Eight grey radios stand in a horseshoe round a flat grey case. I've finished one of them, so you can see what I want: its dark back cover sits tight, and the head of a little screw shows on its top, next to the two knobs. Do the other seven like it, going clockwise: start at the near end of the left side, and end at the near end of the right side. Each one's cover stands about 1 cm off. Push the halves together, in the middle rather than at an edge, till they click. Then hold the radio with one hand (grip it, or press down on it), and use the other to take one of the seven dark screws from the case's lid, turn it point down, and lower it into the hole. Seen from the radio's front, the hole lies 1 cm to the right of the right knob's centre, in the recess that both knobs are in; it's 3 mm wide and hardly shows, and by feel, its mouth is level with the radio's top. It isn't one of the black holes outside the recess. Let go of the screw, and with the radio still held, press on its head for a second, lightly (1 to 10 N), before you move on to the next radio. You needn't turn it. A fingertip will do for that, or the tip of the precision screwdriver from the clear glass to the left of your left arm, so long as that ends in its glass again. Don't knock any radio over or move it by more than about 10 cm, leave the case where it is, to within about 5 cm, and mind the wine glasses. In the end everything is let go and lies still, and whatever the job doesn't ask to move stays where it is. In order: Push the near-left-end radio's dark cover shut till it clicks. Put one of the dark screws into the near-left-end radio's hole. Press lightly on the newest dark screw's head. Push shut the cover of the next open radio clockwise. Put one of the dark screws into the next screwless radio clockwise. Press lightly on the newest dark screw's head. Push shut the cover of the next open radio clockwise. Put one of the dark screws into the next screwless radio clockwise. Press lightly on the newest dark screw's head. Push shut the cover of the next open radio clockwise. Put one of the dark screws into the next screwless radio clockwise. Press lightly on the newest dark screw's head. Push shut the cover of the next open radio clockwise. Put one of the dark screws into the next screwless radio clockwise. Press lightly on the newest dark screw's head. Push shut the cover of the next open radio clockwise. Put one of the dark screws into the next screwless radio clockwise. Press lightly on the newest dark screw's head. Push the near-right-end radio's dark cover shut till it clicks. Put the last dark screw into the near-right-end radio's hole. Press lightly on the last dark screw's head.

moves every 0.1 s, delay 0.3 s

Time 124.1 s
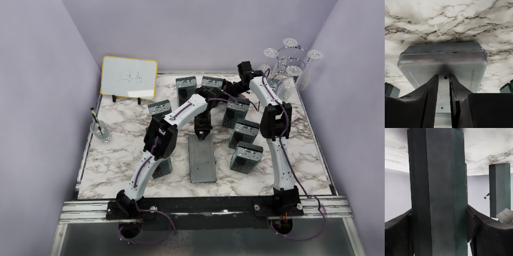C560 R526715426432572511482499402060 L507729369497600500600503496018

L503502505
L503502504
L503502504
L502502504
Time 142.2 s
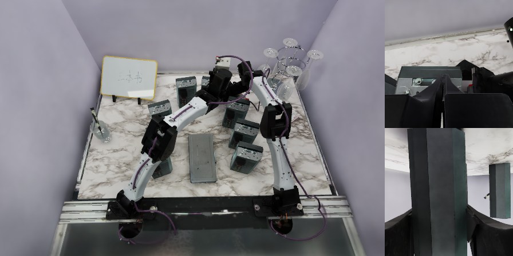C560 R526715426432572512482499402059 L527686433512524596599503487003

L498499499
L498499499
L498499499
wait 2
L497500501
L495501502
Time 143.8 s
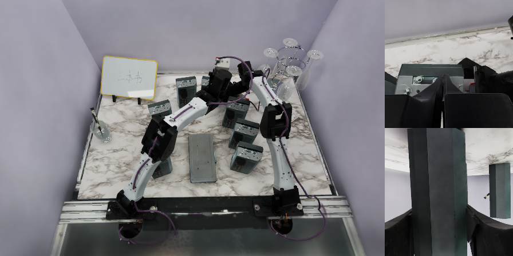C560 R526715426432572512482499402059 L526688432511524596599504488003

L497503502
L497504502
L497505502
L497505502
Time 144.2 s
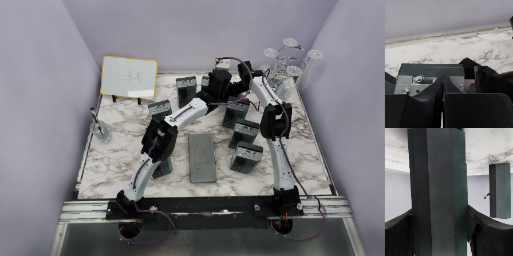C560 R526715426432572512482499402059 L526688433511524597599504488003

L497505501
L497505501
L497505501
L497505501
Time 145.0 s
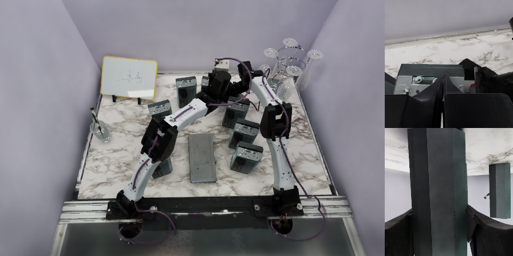C560 R526715426432572512482499402059 L526688433511522597599503488003

L499504500
L499504500
L499504500
L499504500
L499504499
L499504499
L499503499
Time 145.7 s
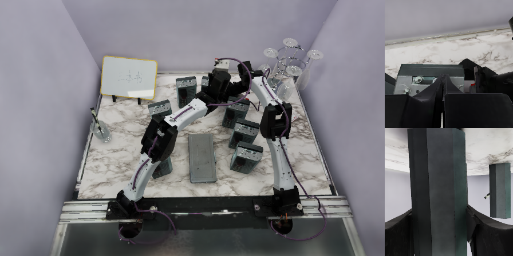C560 R526715426432572512482499402059 L526688433511522597599503488003

L498503499
L499503499
L499503499
L499503500
L499502500
L499502500
L499502500
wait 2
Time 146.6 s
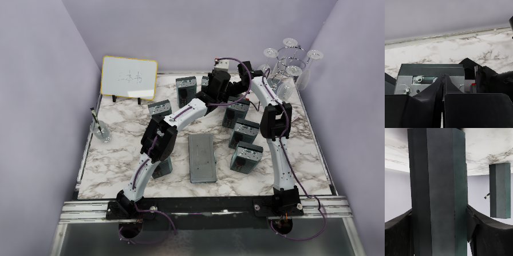C560 R526715426432572512482499402059 L526689433512523597599503487003

hold
L500501501
L500502501
hold
L500502501
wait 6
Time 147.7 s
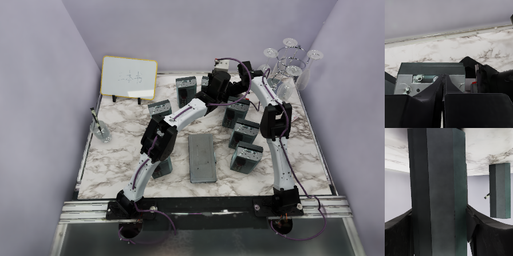C560 R526715426432572512482499402059 L526689432512524596599504487003

hold
L500501500500500500512
L500501500500500500512
L500500500500500500510
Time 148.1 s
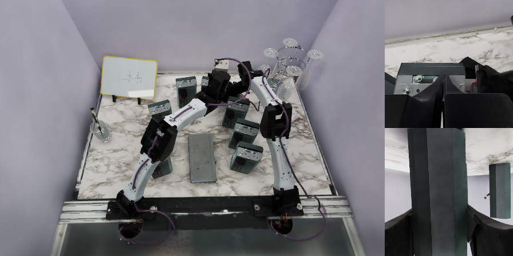C560 R526715426432572512482499402059 L526689433512523597599503487003

hold
L502496499
L503492500
L503492500
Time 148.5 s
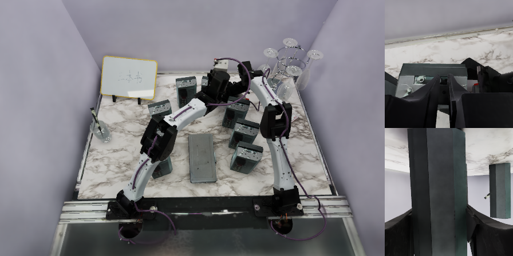C560 R526715426432572512482499402059 L525689433511523597599503488014

L503492500
L503493501
L503493501
L504493501
L504493502
L504494502502500498500
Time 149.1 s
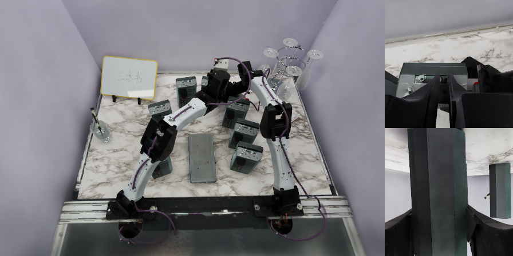C560 R526715426432572512482499402059 L525689433511525596599504487014

L502496502
L501498502
L501499502
L501498502
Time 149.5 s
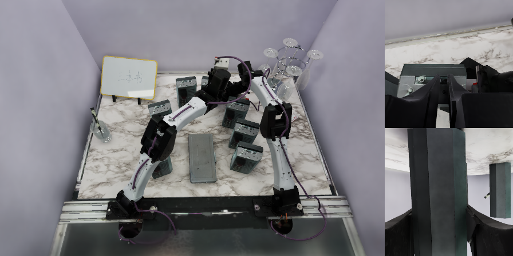C560 R526715426432572512482499402059 L525688433511525596599504487014

L501497501
L501495501
L501494501
L501495501
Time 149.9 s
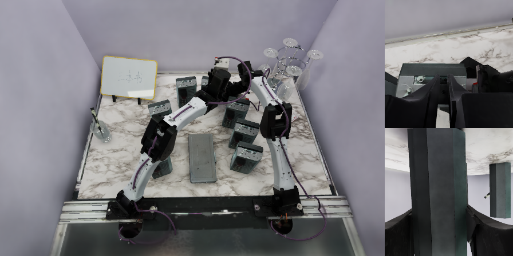C560 R526715426432572512482499402059 L526689433511525596599505487014

L500496501
L500497500
L500497500
hold
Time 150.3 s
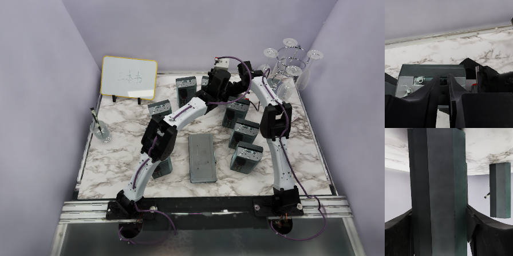C560 R526715426432572512482499402059 L526688433512524596599504487014

hold
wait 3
L499500499500500500487
L498500499500500500487
L498500499500500500492
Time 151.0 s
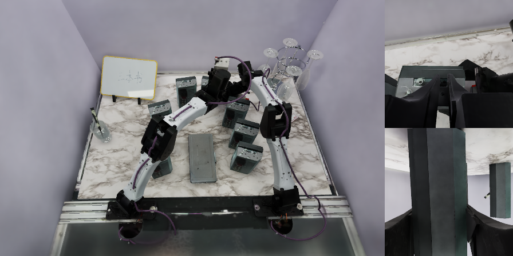C560 R526715426432572512482499402059 L526688433512523597599503487014

L498500499
L499502498
L499503498
L499506498
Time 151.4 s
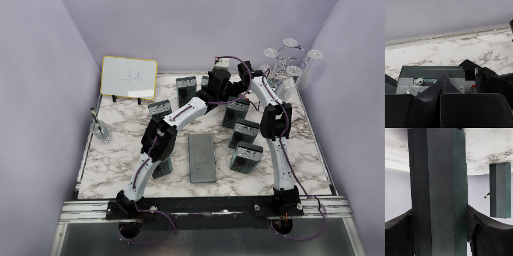C560 R526715426432572512482499402059 L526688433512523597599503487000

L498508498
L498509498
L498509497
L498507498
L498506498
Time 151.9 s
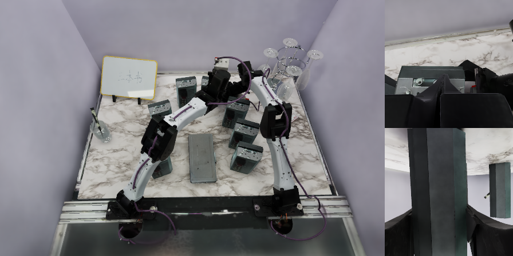C560 R526715426432572512482499402059 L526688433512523597599503487000

L497505498
L498505497
L498505497
L498505497
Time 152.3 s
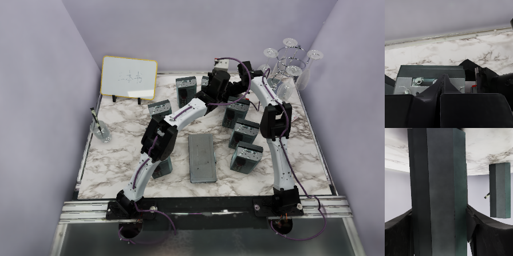C560 R526715426432572511482499402059 L526689434512522597599503487000

L497505497
L497505497
L498505497
L498505498
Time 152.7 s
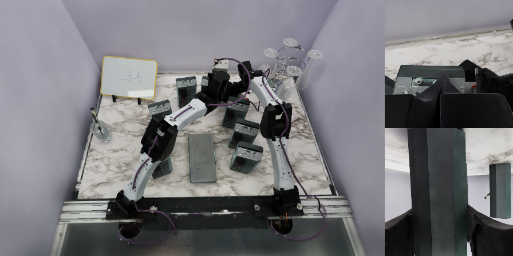C560 R526715426432572512482499402059 L526689434512521597599502487000

L498504498
L498504498
L499504498
L499504498
L498504498
L498504499
L499504499
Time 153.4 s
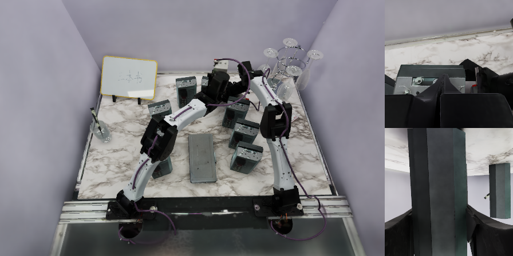C560 R526715426432572512482499402059 L526689433512521597599502487000

L499504499
L500504499
L499504500
L499504500
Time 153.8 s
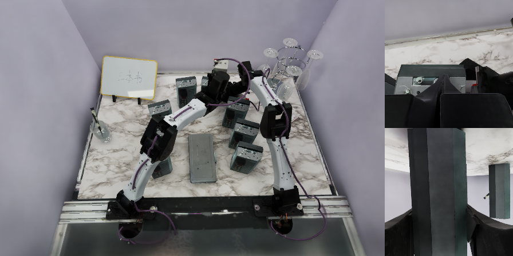C560 R526715426432572512483499402059 L526689433512522597599502487000

L499504500
L500504500
L500503500
L500504500
L500503500
L500503500
L500503500
L499503500
L500503500
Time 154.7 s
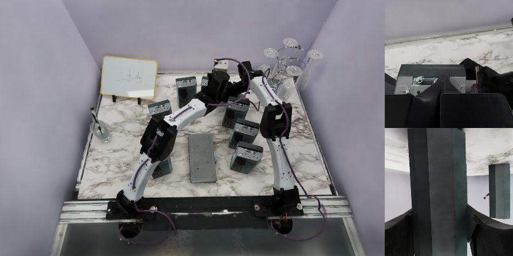C560 R526715426432572512483499402059 L526689433512522597599502487000

L500503500
L500503500
L500503500
L500503500
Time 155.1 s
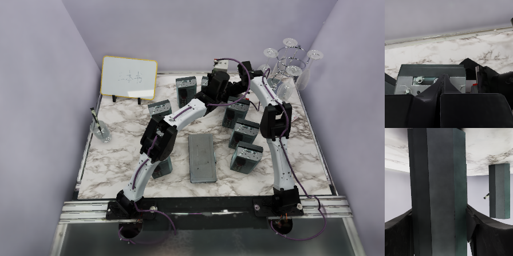C560 R526715426432572512483499402059 L526689433512522597599503487000

L500503500
L500498500
L500493501
L499491501
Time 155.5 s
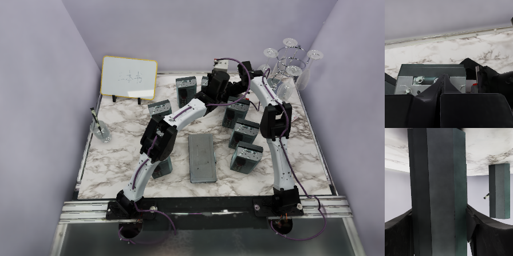C560 R526715426432572512483499402059 L526689433512522597599503487000

L498489501
L499490502
L501490502503500498500
L501490502503500498500
L501489502503500498500
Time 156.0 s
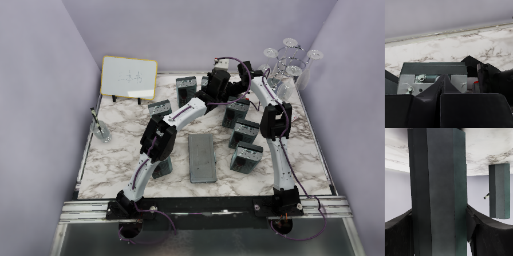C560 R526715426432572512483499402059 L525689432511525596599505487000

L501489502503500497500
L501489503503500497500
L501489503503500497500
L501489503503500497500
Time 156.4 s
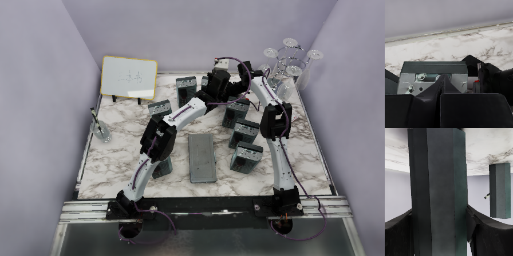C560 R526715426432572511482499402059 L525689432511526596599505487000

L501489502503500497500
L501489502503500497500
L501489502503500498500
L501490502503500498500
L501490502503500498500
L501492503503500497500
L501494504503500497500
L500494505503500498500
L501494504503500498500
L501494504503500498500
L501494504503500497500
L501494504503500497500
L501494504503500498500
L501495504502500498500
L501496502
L502498501
L502499501
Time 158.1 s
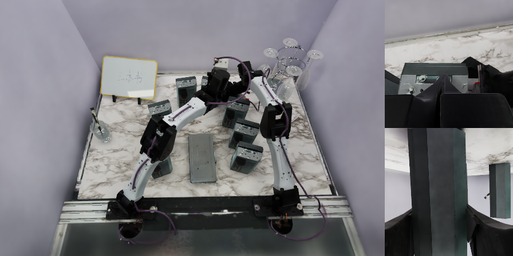C560 R526715426432572511482499402059 L525688433511525596599504487000

L502499500
hold
hold
L504500498
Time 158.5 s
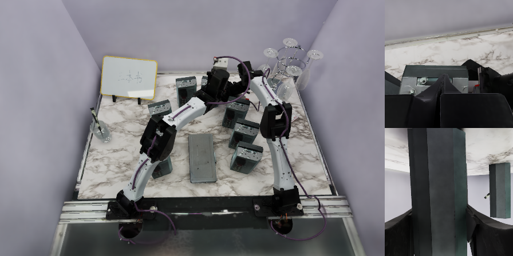C560 R526715426432572511482499402059 L525688433511523597599503488000

L506499497
L506499497
L505499498
L503501498
L502503498
L502503498
L502504498
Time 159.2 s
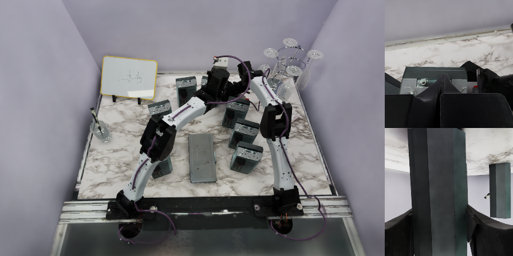C560 R526715426432572512482499402059 L525687434512523597599503487000

L502503498
L502503498
L502504498
L502505498
L501507498
L501506499
L500505500
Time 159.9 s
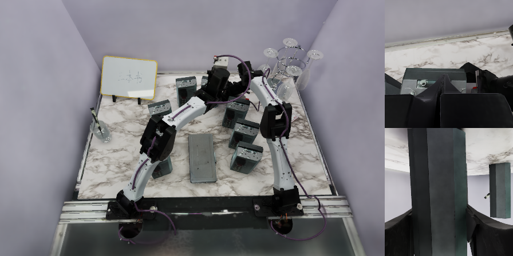C560 R526715426432572512482499402059 L525686433512522597599503488000

L499504500
hold
hold
hold
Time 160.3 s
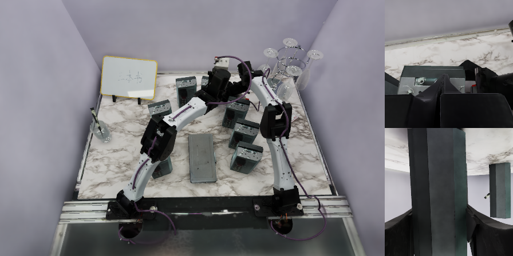C560 R526715426432572512482499402059 L526687433511523597599504488000

hold
L498500502
L495500503
L495500503
L496500503
L497500502
L497500502
L497500502
L497500502
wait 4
L499498501
L499496501
L500496501
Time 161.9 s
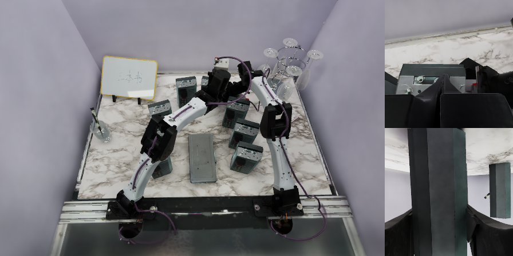C560 R526715426432572512482499402059 L526688433511524596599504487000

L500497500
L500497500
L500497500
L500498500
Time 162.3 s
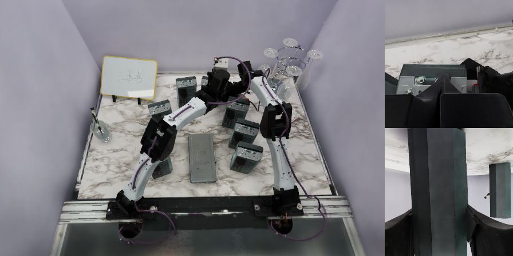C560 R526715426432572512482499402059 L525689433512524596599503487000

L499498500
L499498500
L499500500
L499501500
L499503500
L499504500
L499505499
L499507499
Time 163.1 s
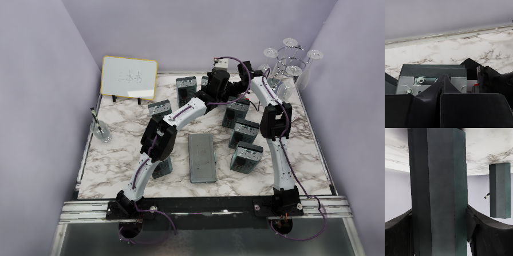C560 R526715426432572512482499402059 L525689433512524596599503487000

L499506498
L498506498
L498507497
L498507497
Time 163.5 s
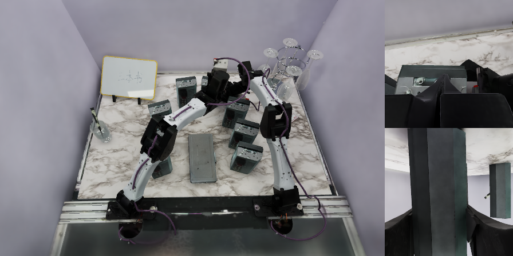C560 R526715426432572512482499402059 L525689434512522597599502487000

L498506497
L498506497
L498506497
L498506498
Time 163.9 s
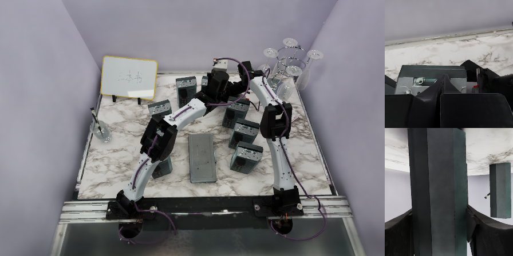C560 R526715426432572512482499402059 L526689434512521597599502487000

L498506498
L499506498
L499506498
L499506498
L499506498
L499506498
L499505499
L499505499
L499505499
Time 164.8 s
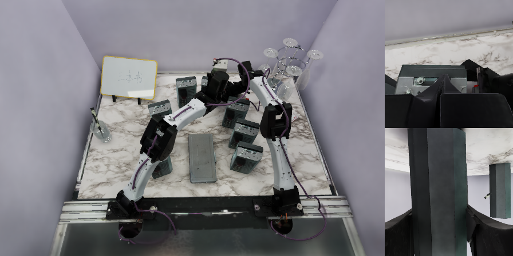C560 R526715426432572512482499402059 L525689434512522597599502487000

L499505499
L499505499
L499505499
L499505499
L499505499
L499505499
L499505499
L499504499
L499504499
L499504499
L500504499
L500504500
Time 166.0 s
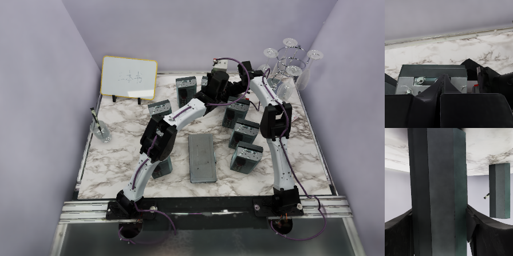C560 R526715426432572512482499402059 L525689433512522597599502487000

L500503500
L500503500
L500503500
L500503500
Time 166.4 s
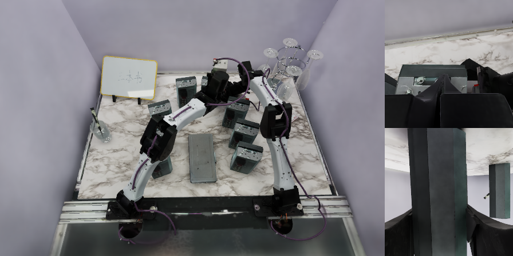C560 R526715426432572512482499402059 L525689433512522597599502487000

L500503500
L500503500
L500503500
L500502500
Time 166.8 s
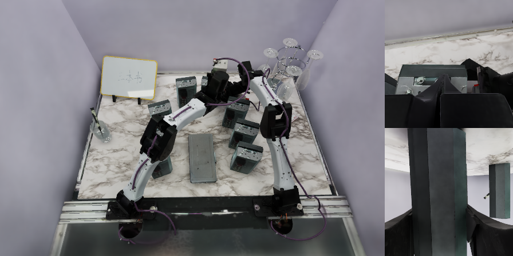C560 R526715426432572512482499402059 L525689433512522597599502487000

R499501500499500500517 L500490500
R500500500499500500517 L500476500
R501500500499500499515 L500462500
R505509500498501496500 L501446502
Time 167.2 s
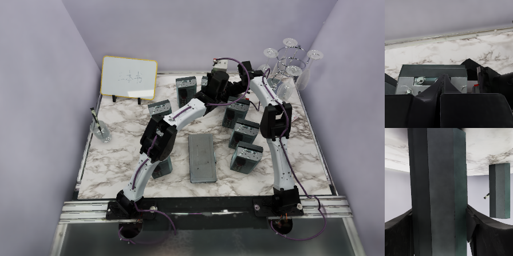C560 R526715426432572512482499402060 L525689433512522597599502487000

R506514498497501495500 L504441505506500495500
R511515496496501494500 L503439500505501491500
R514514495496501494500 L500445492501501490500
R520510493496501494500 L495454482495501490500
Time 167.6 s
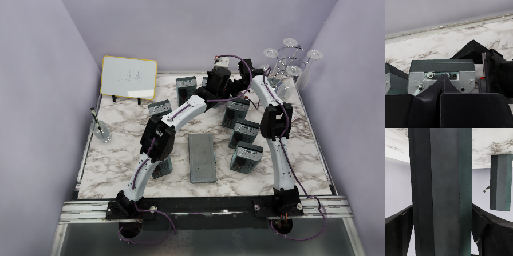C560 R524710427428568513483501401075 L523688431510532594599510487000

R526507492497501494500 L494450475494501487500
R535504491497501494500 L493453470493500486517
R541505489496500494500 L492454466492499485517
R543507487495499493500 L494457466492498484516
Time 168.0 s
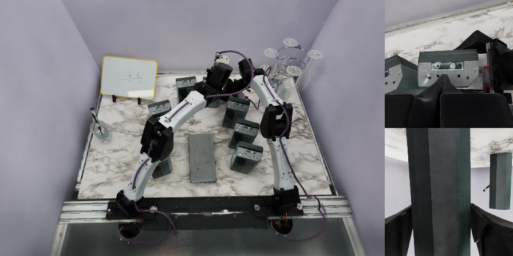C560 R525709427428568513483501401075 L520688426508544590598514485000

R542510485494499493500 L496466466491498484500
R531513486495498493500 L502468478496498484500
R525500489496502493500 L505473484498498485500
R520489491497506492500 L508474489500498485500
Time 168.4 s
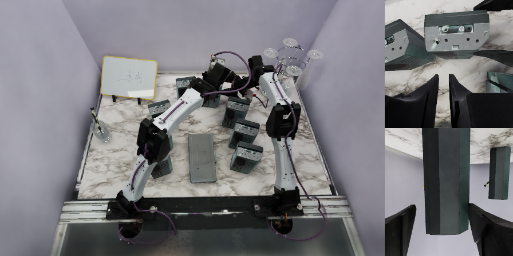C560 R534704427428568515481501402075 L514689414505561579598513484017

R519480493497509491500 L509474490500498485500
R522479495496513490500 L510472490501498485500
R526482495498513488511 L511471489501498484500
R528488493498512487511 L511473487500497484500
